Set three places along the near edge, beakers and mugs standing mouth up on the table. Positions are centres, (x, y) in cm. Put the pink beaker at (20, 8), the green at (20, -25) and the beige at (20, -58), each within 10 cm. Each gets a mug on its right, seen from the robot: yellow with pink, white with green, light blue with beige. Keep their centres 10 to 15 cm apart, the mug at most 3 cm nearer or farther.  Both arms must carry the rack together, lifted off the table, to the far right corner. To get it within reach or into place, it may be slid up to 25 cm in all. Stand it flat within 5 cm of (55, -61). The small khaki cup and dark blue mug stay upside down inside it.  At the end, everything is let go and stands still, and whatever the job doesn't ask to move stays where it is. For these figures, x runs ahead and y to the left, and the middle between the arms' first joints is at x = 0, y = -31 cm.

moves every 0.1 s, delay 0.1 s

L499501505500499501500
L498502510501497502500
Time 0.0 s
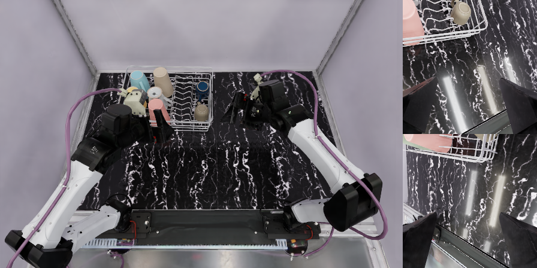C560 R524681370443565551580559515088 L466671357546550573588463470088

L497504522501495504500
L496504533502494505500
L494502544504493505500
L492497550507493504500
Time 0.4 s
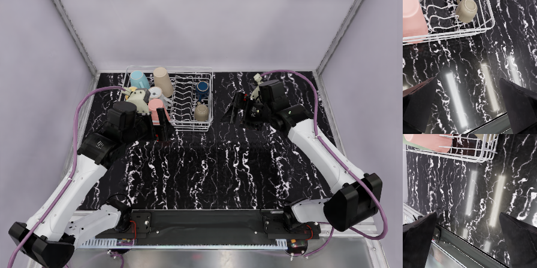C560 R524681370443565551580559515088 L466676361541556572591466475088

L492490553509493504500
L493485554511494503500
L494483556512494503500
L493484556512494504500
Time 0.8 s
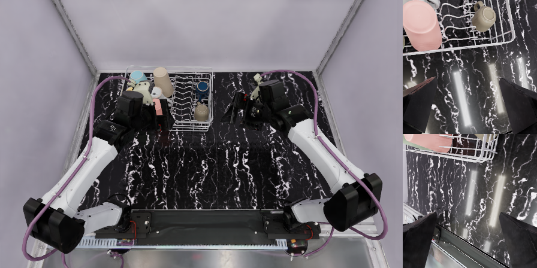C560 R524681370443565551580559515088 L464681374533559574594471481088

L492485556511493504500
L492484557511493504500
L491485557511493504500
L491485556511493504500
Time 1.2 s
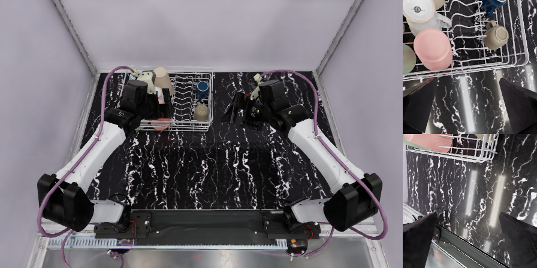C560 R524681370443565551580559515088 L462684387526559576596477486088

L490486556511493505500
L490486556510493505500
L489486557510493505500
L489487556510493505500
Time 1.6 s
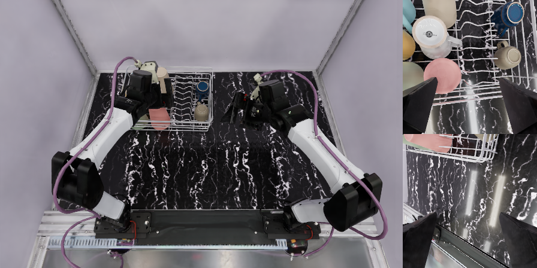C560 R524681370443565551580559515088 L460687401518559579598482490088

L489488555510492505500
L488489555509492505500
L488488556509492505500
L487489556509492506500
